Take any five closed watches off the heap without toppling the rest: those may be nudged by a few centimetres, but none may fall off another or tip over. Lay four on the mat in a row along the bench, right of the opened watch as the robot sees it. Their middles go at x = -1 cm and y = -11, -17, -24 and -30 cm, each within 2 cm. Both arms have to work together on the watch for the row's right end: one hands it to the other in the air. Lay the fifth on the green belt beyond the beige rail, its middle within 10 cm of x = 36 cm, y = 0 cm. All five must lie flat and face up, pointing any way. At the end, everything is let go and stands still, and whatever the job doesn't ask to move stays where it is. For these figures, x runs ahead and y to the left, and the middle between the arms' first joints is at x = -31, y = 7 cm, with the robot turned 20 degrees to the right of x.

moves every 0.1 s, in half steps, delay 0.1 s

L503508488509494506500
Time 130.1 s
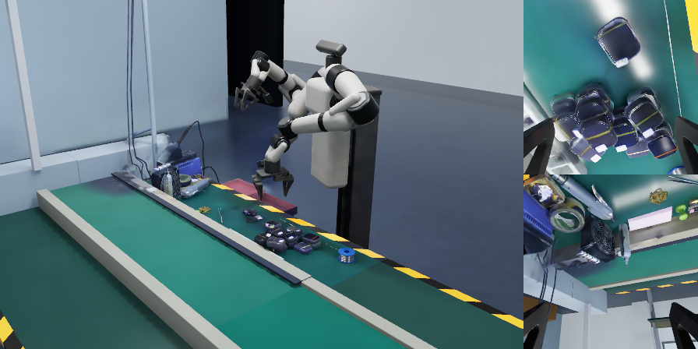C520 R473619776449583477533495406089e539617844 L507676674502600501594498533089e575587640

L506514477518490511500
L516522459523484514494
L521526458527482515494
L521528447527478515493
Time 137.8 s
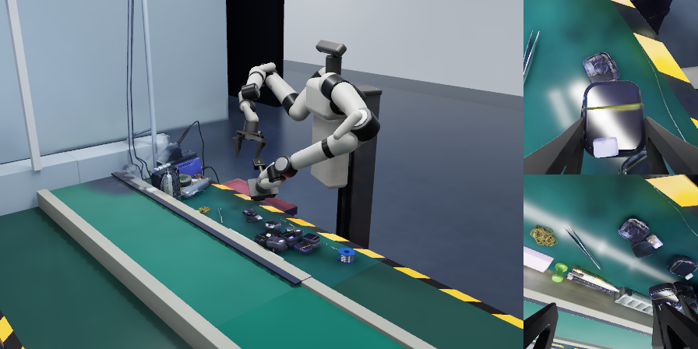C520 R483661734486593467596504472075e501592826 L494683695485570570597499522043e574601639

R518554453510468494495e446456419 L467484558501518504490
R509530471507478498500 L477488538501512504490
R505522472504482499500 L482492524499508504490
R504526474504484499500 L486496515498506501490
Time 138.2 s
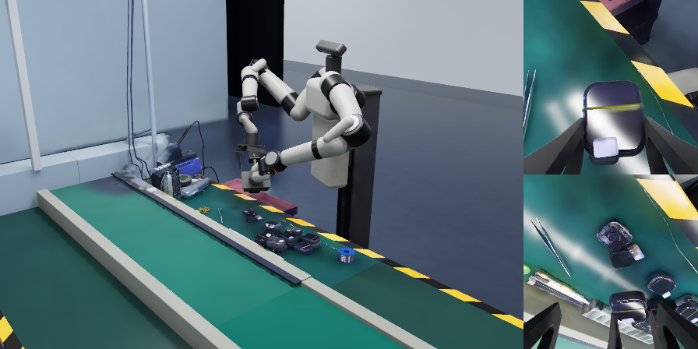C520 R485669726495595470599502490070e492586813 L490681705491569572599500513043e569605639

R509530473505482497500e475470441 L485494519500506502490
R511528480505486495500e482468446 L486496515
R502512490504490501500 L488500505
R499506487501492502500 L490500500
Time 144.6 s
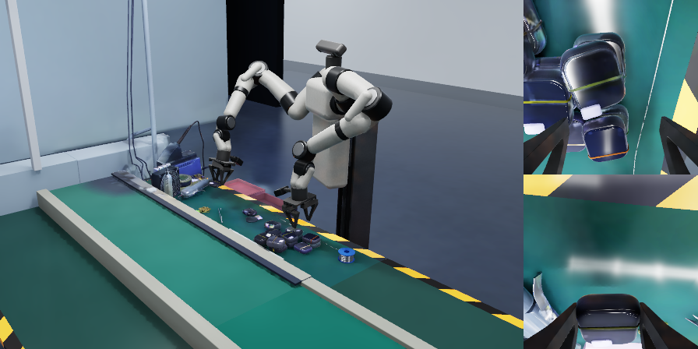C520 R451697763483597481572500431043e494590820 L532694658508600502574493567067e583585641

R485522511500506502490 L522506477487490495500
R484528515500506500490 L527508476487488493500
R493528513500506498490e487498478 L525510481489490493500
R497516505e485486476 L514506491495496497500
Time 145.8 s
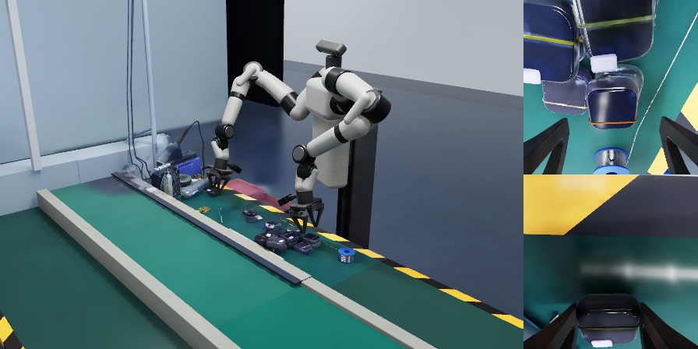C520 R448707767481597483568501427043e489589812 L538695650515598488565500576067e583586641

R500506500 L507504496e491496502
R502504499e496498491 L505502497e491494502
Re496496491
L492496500
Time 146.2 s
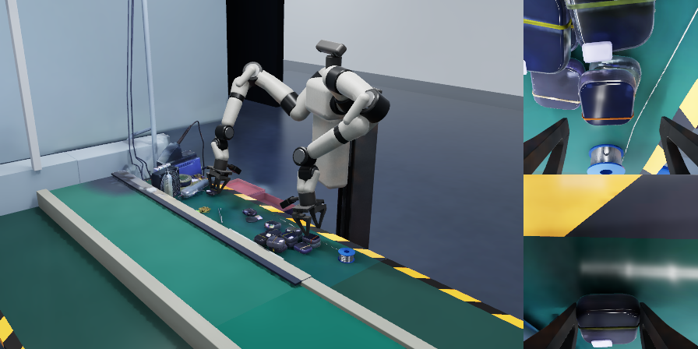C520 R448708767481597483568501427043e488589812 L541696649517598487564499577067e582586641

hold
hold
hold
hold
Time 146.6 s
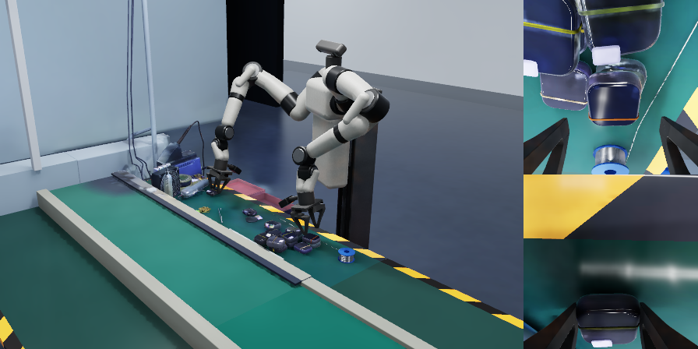C520 R448708767481597483568500427043e488589811 L540696649516598486564500577067e582586641

hold
R500500500500500500515 L502510500
R500500500500500500515 L502522500500502500500
R500500500500500500514 L504530501
L505530503
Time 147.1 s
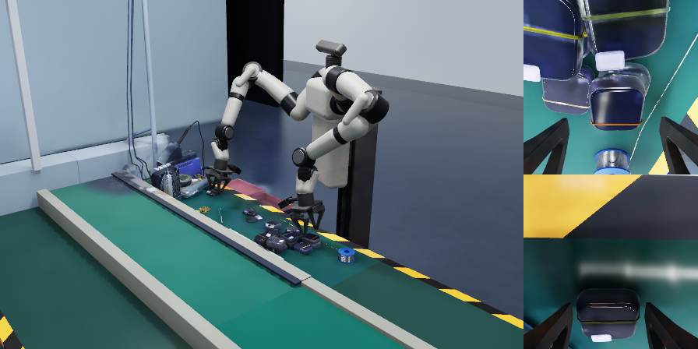C520 R448708767481597483568500427054e488589811 L539698648515598486564501577067e581587641

R500480500 L503528503
R500458500 L501526502
R501436502 L500516500500502498460
R504428509 L498506500500502500460
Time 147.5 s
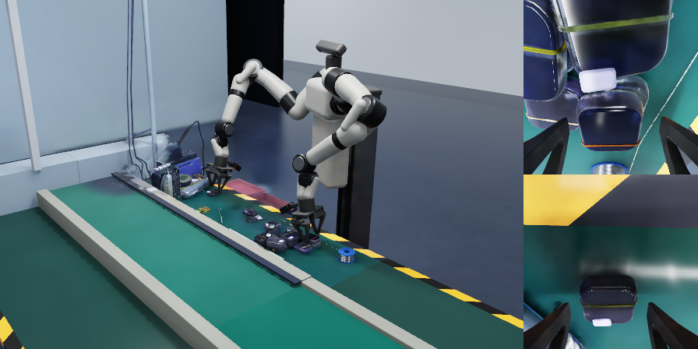C520 R448702767481597483568500427056e489585812 L540702649516598486565500576061e580590640

R513430522 L498502500500500500460
R520434529497502503500 L500502500500500500460
R519442531 L500502500500500500460
R520442529497502505500 L500502500500500500460
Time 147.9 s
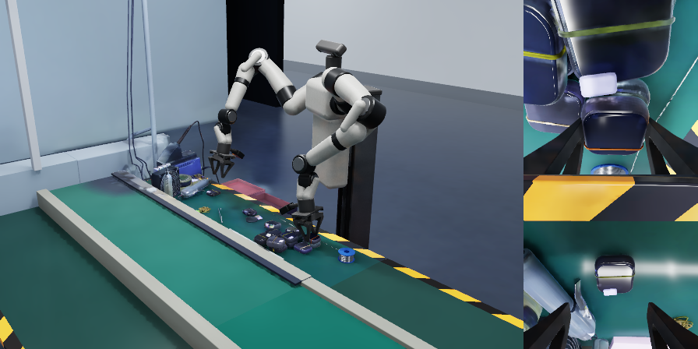C520 R452690772481597483567500425056e496575818 L540703649515598486565500576044e579591640

R517438533497500505500
R523438534497500505500
R504456515497498505500
R507460514497500505500e533470510 L500490500
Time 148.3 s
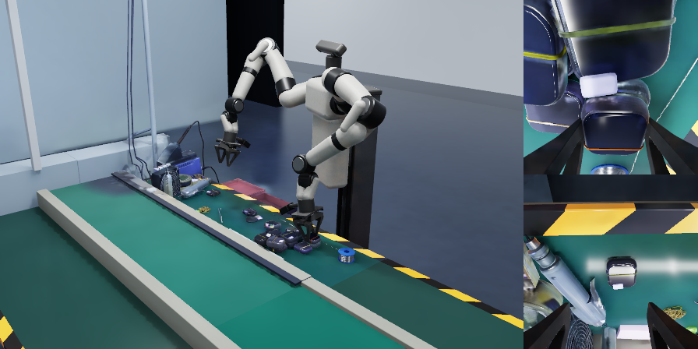C520 R457680780480596482565500424056e505565823 L540703649515598486565500576044e579591640

R514462520e535466507 L500480500
R516460520 L502474500
R505462512499498506500 L502474499
R508474518 L507480498
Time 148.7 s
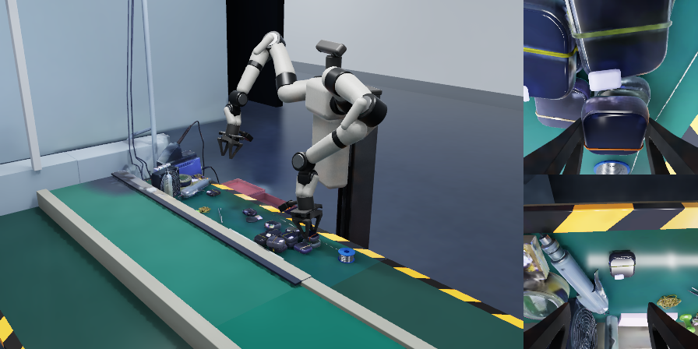C520 R460673784478596481564499423056e510558823 L539700649514598486565501576044e580589640

R506484508 L508488500
R509478514 L506472499
R517470523500498502500e536476503 L506456499
R510476519e529484507 L503464497
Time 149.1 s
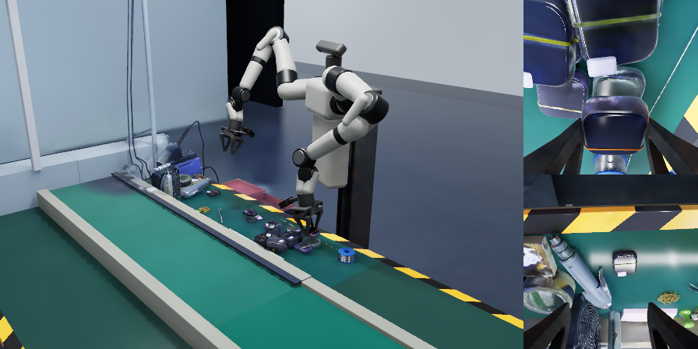C520 R462669788477595481563499423056e514553822 L539696650514598487565501576044e581587641

R498486500 L503486495
R498498493 L508498500
R501502496 L508498502
R501502496 L508498502
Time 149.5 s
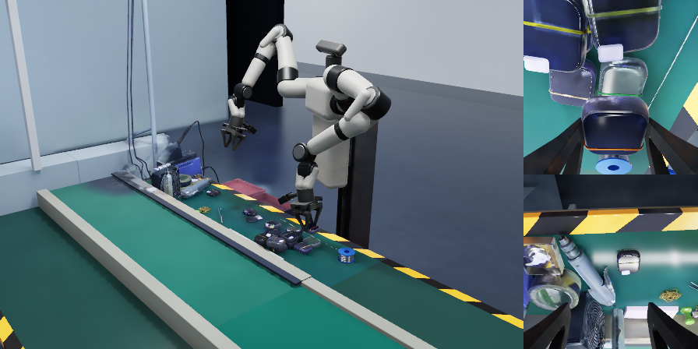C520 R463667790476595481563500422056e517551822 L538693649514598486565502576044e583584641

R501502496 L508498502
L506498501
hold
hold
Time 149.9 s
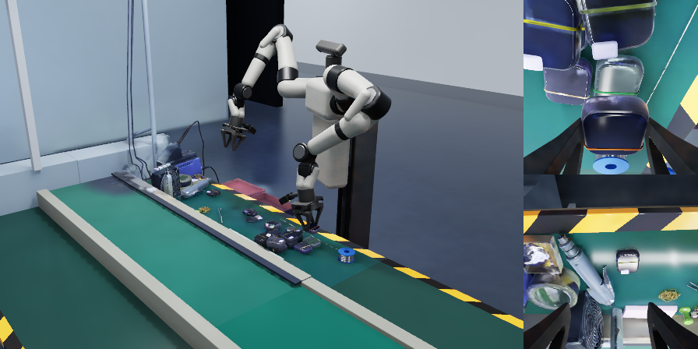C520 R462667789476595481564500423056e517552822 L539693649515598487565501576044e583584641

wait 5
L478498499500506500490
L457494498500512500490
L433492498500516502490
L423490494500518502490
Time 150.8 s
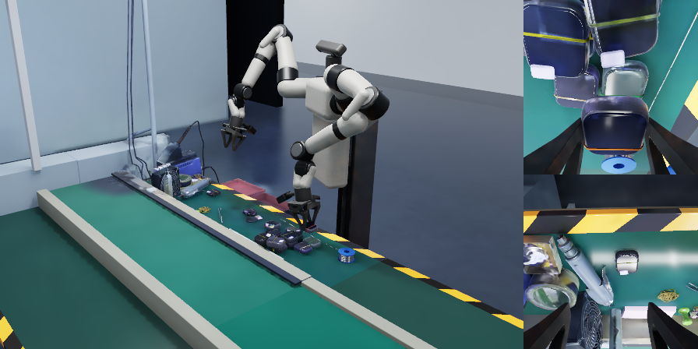C520 R463667789477595480564500423056e517552822 L535692649515598486569500573044e581584641

L419490493500520502490
L417488494500520502490
L418490499500520502490
L420492499500520502490
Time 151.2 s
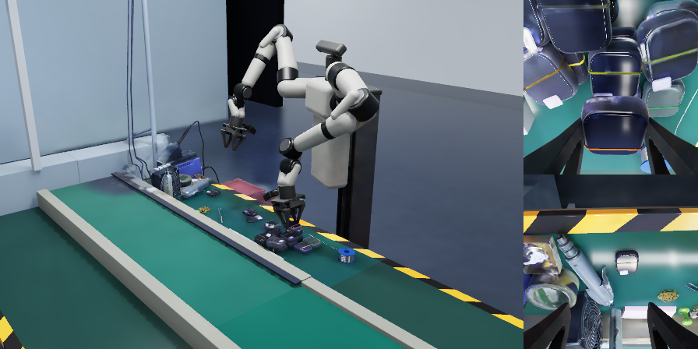C520 R463667789477595480564500423056e517552822 L521690647513598483577500564044e573585641

L420492499502520500490
L420490499502520500490
L420490499500520502490
L420490499500520502490
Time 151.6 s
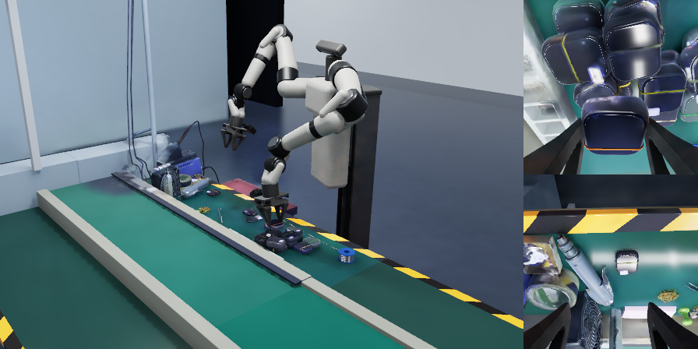C520 R463667789477595480564500423056e517552822 L507688646511598482585500553044e565586643

L420490499501520502490
L418488499501520502490
L416488498500520502490
L418490501500520502490
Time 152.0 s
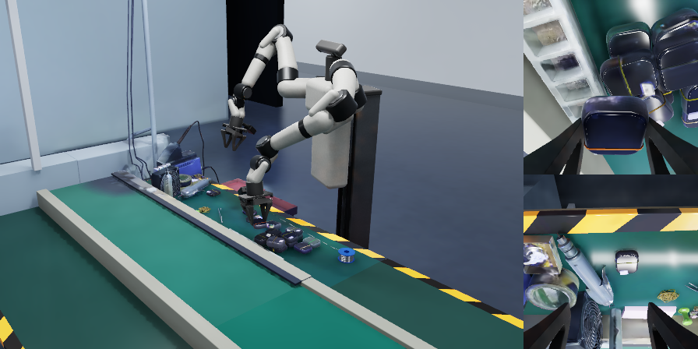C520 R463667789477595480564500423056e517552822 L493687645509598481591500541044e557587645

L417492503501520502490
L418492501501520502490
L419496501501518502490
L421498503502518500490
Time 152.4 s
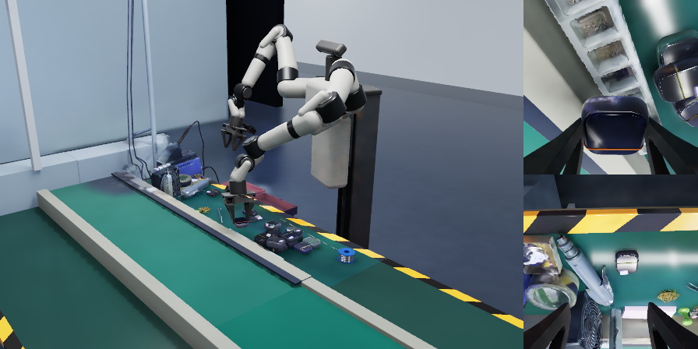C520 R463667789477595480564500423056e517552822 L478685644506598480596500529044e549589647

L420500505502520500490
L422504506502520500490
L426506507502520500490
L426506507502520499490
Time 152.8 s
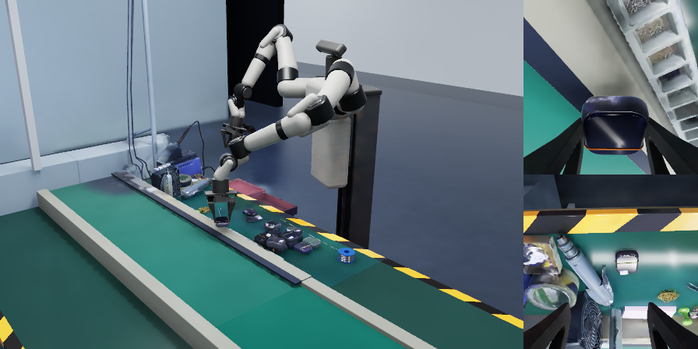C520 R463667789477595480564500423056e517552822 L463684642502598479599501516044e541592651

L426506507502520499490
L424506508502518500490
L425506513502518500490
L431508514502518499490
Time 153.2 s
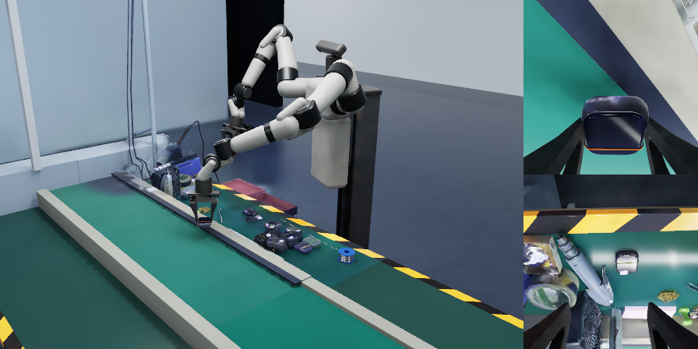C520 R463667789477595480564500423056e517552822 L448683641500598478600501504044e531597658

L455508516504512499490
L467522517504510499490
L471530509502510499490
L473532510502508499490
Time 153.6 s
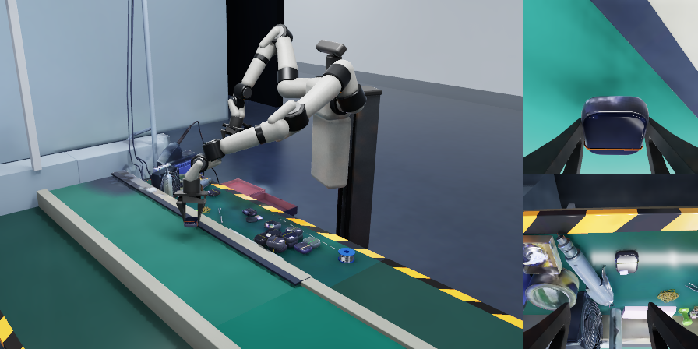C520 R463667789477595480564500423056e517552822 L439684640498598478600501495044e523600666

L474528521504508499490
L482528524504506501490
L495530521
L503530513
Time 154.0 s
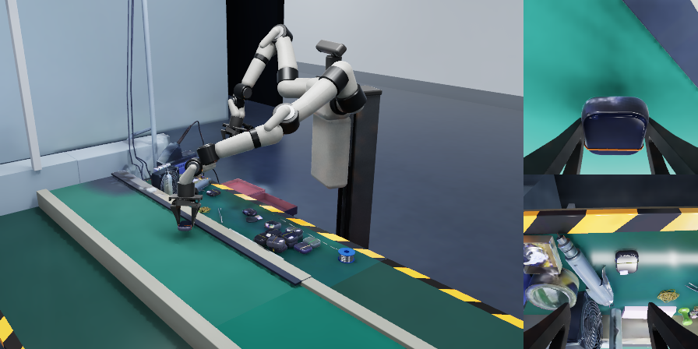C520 R463667789477595480564500423056e517552822 L434688641498597477600501492044e518604672

L500522508
L497518512
L496518516
L498518518
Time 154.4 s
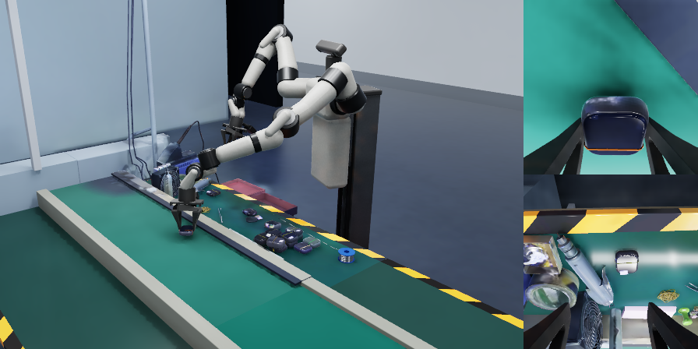C520 R463667789477595480564500423056e517552822 L435691640498597477600500492044e518607672

L499518514
L499512514504502499532
L499510514504502499532
L499506514504502501528
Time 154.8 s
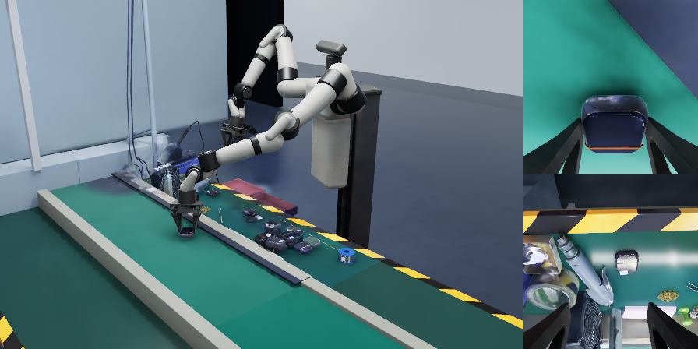C520 R463667789477595480564500423056e517552822 L435693640498598478600500492056e518609672

L499506514504502501508
L498506510
L495502505
L501506506
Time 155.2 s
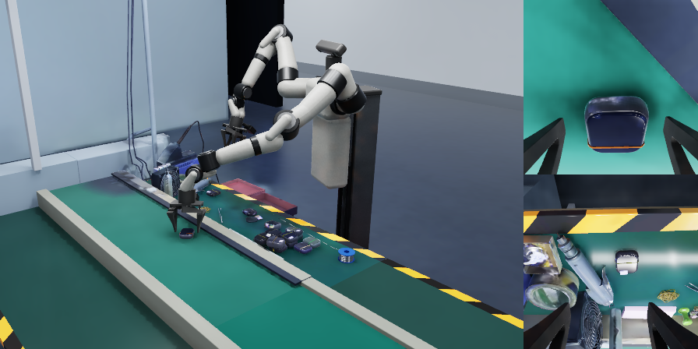C520 R463667789477595480564500423056e517552822 L435692641498598479600500492073e518609672

L502508511
L498504508
L497500503
hold
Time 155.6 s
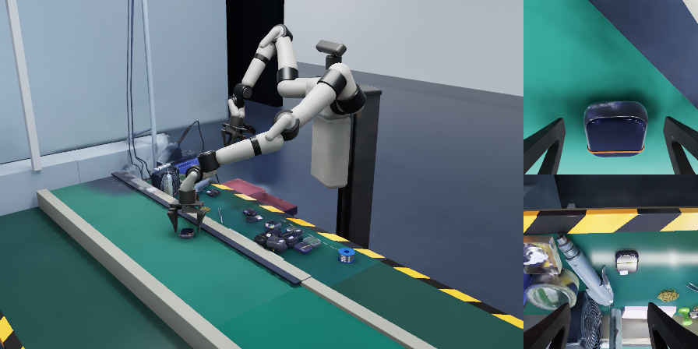C520 R463667789477595480564500423056e517552822 L435693642498598479600500491073e518609672

hold
hold
L500478498
L502458499
L512442495498502501500
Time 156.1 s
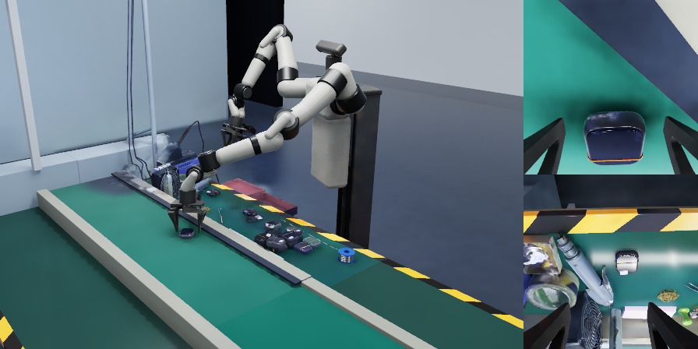C520 R463667789477595480564500423056e517552822 L435693645499598481599499489073e518608672

L517454481
L531460481500500502500
L549474491502504500500
L565484495502508499500
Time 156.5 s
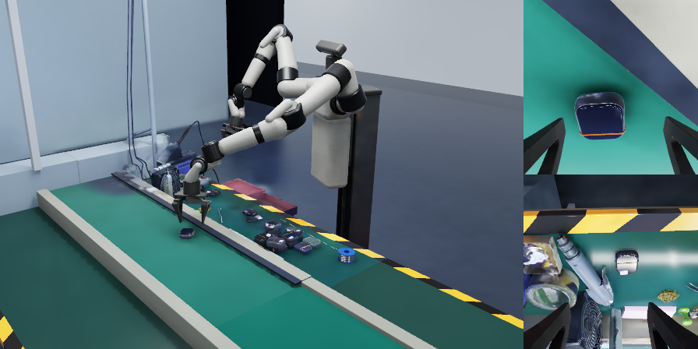C520 R463667789477595480564500423056e517552822 L440686646498598482599500486073e523599667

L570490490502506499500
L572494493502506499500
L571496497502508500500
L570496500502508500500
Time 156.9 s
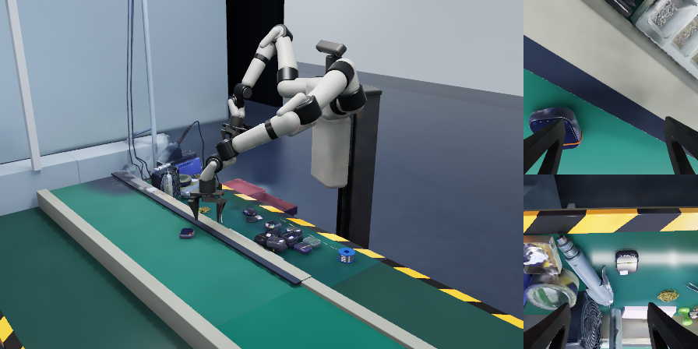C520 R463667789477595480564500423056e517552822 L453685648498599485598499479073e534592656

L570496500502506499500
L568494500502506499500
L567496502502508500500
L569500502502508500500
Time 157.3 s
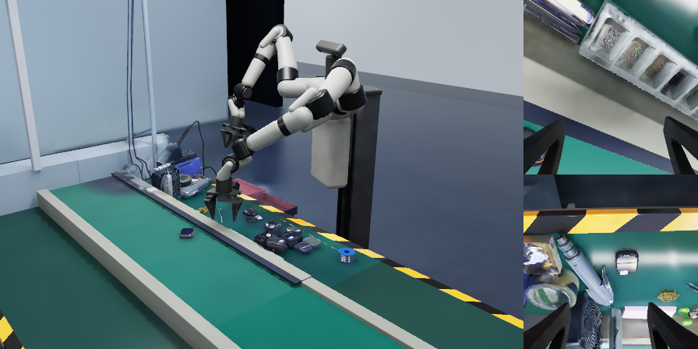C520 R463667789477595480564500423056e517552822 L467686650497599487596499472073e544587651

L569502502502508499500
L569502502502508499500
L567504504504508499500
L568508506502510499500
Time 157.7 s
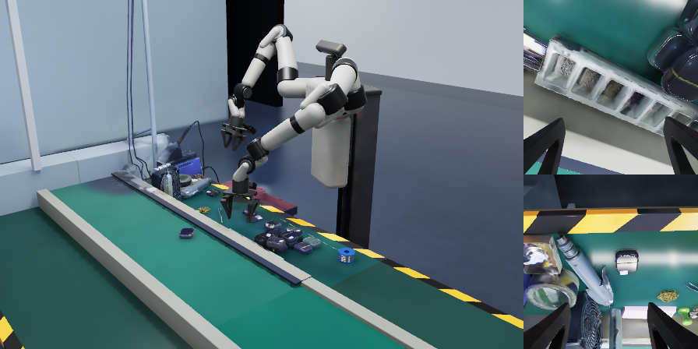C520 R463667789477595480564500423056e517552822 L480687653497600491594499466073e552582648

L569508504502510499500
L568508506502510499500e548490489
L566508506502510500500e548490489
L570514507504510499500
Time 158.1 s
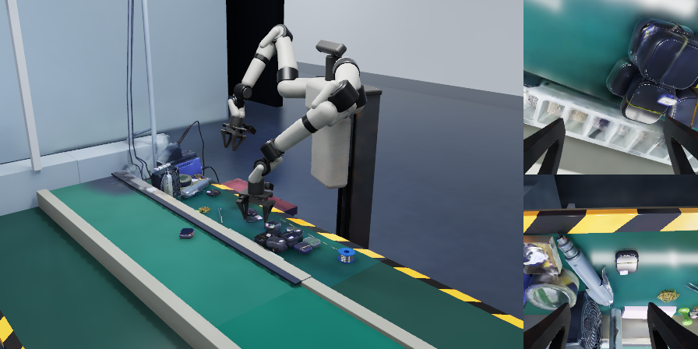C520 R463667789477595480564500423056e517552822 L493689655497600493591500458073e560580646

L576518510505510497500
L570512509502508499500
L567510510502510499500
L562508509504510499500
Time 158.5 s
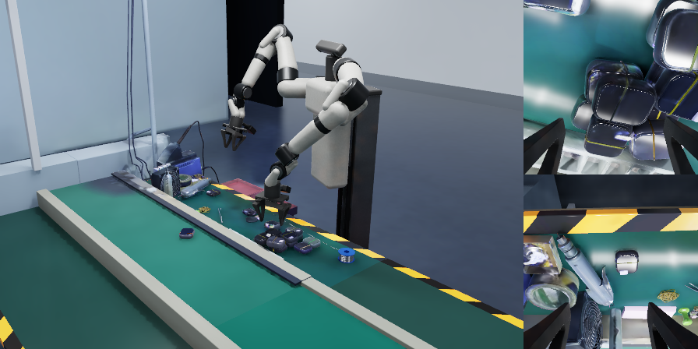C520 R463667789477595480564500423056e517552822 L507693658499600496588499452073e567578645

L538504503
L533502502500504500500
L534504506500506500500
L538506505502504499500
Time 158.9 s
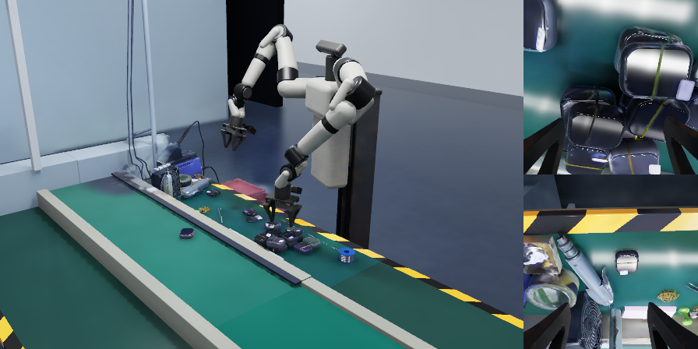C520 R463667789477595480564500423056e517552822 L515694660499600498585500447073e572577645

L531504501502504499500
L516500500
L516500502
L514500503500502502500
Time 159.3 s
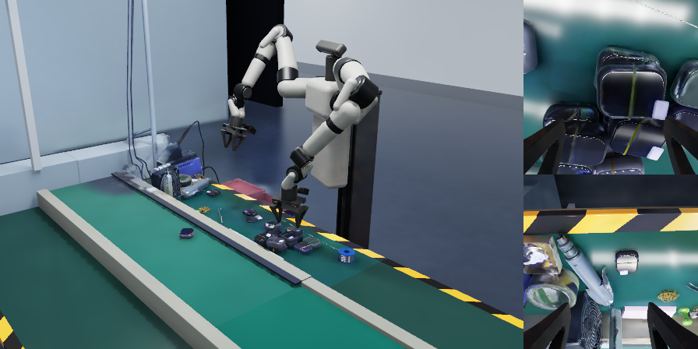C520 R463667789477595480564500423056e517552822 L520695660500600500584500445073e574576645

L516500502
L515500499500502500500
L509500498
L511500498
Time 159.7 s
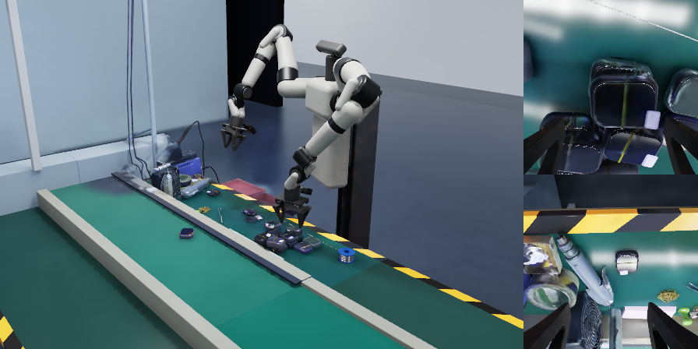C520 R463667789477595480564500423056e517552822 L523696661500600500583500444073e575576645

L513500499
L513500499500502500500
L506498499
hold
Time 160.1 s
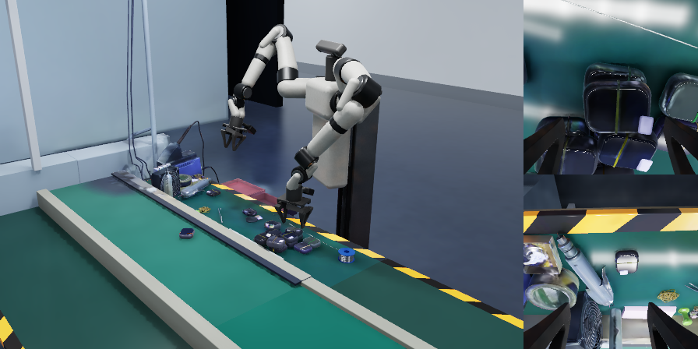C520 R463667789477595480564500423056e517552822 L525696661500600500582500443073e576576645

hold
hold
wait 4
L500510498
L500522498
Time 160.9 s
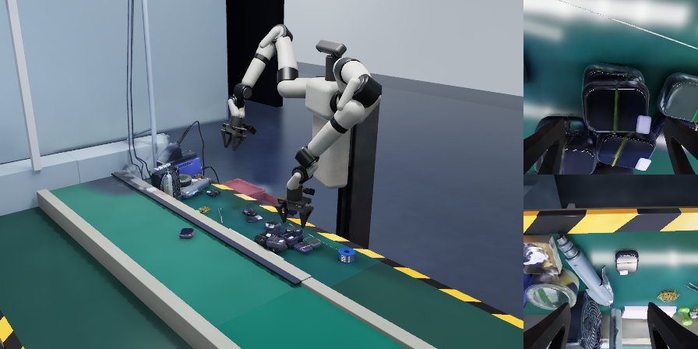C520 R463667789477595480564500423056e517552822 L525696661499600500582500443073e576576645

L500528498
L500530498
L499528498
L499526498
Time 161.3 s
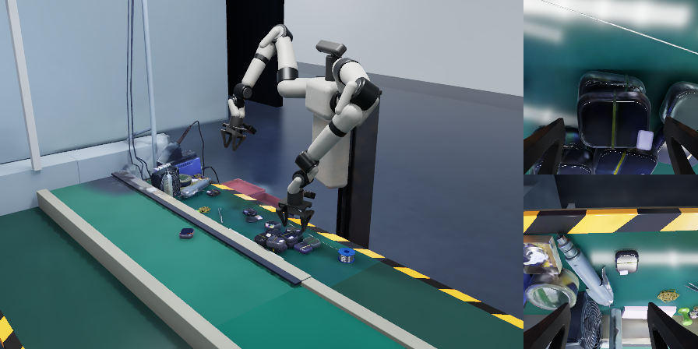C520 R463667789477595480564500423056e517552822 L526700662500600501582501443073e574578645

L496518499500498500460
L496508499500498500460
L494502499500498500460
L493502496498498501460
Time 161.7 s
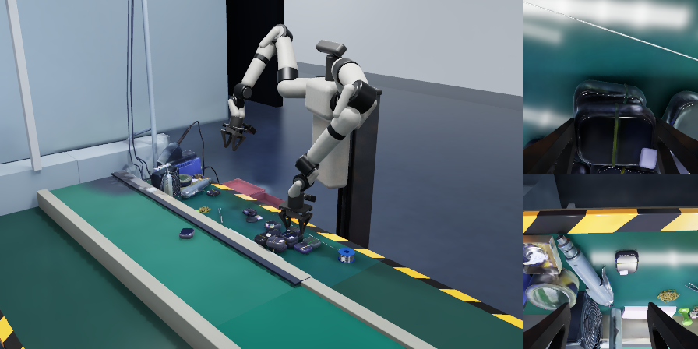C520 R463667789477595480564500423056e517552822 L526703662500600501582500443056e573580644

L493502496498500501460
L494502499500500500460
L499486504
L503470505
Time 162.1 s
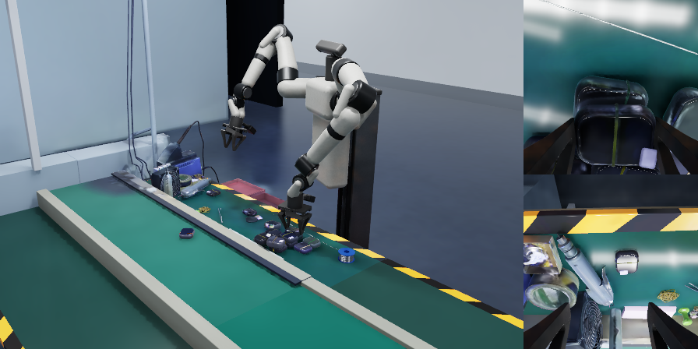C520 R463667789477595480564500423056e517552822 L525703661500600500582500443056e573579644

L504462507
L510462502
L512478501
L508492500
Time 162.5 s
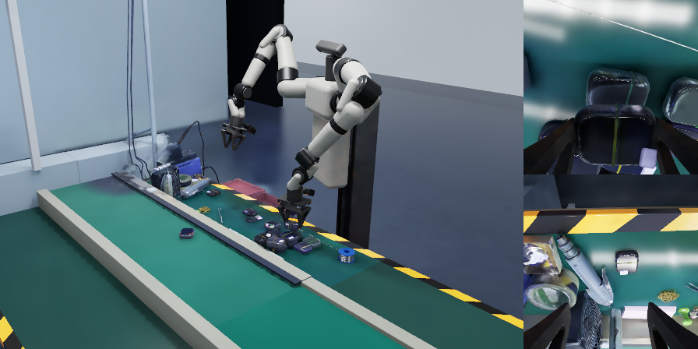C520 R463667789477595480564500423056e517552822 L525697663498600501582502443056e576576645

L509500498
L509500498
L509500498
L509500498
L506500499
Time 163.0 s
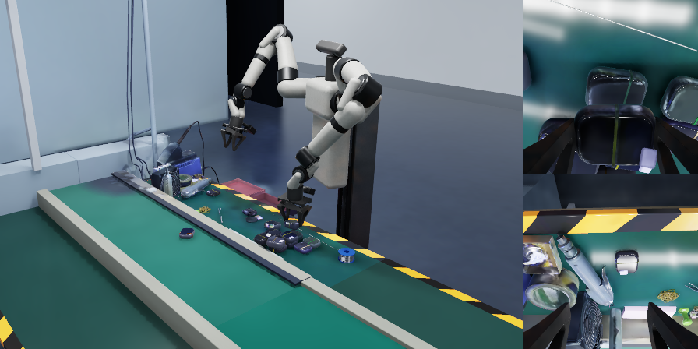C520 R463667789477595480564500423056e517552822 L525696662499600500582501443056e577575645

L504498501
hold
hold
hold
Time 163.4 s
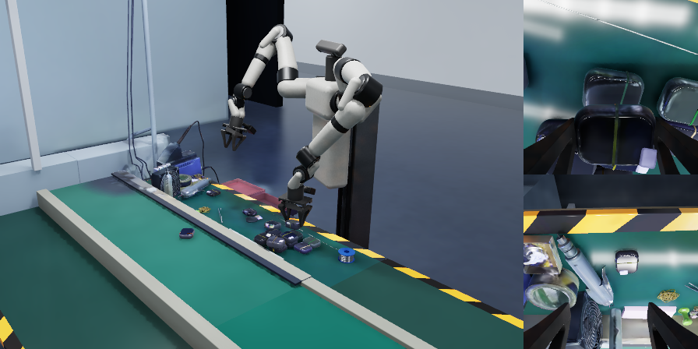C520 R463667789477595480564500423056e517552822 L526696662499600500582501443056e577575645

hold
L488500516500492500490
L475500533500484500490
L462502548500478502490
L453502559500476502490
L454502563502474500490
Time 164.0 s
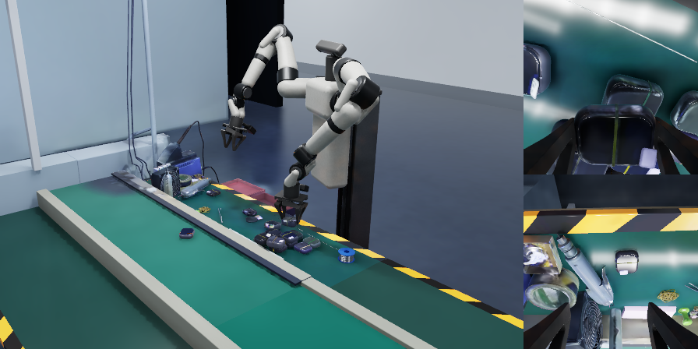C520 R463667789477595480564500423056e517552822 L521696668499600499589500455056e574577645

L454502563502474500490
L456504561502476500490
L456504563502476500490
L456504563502476500490
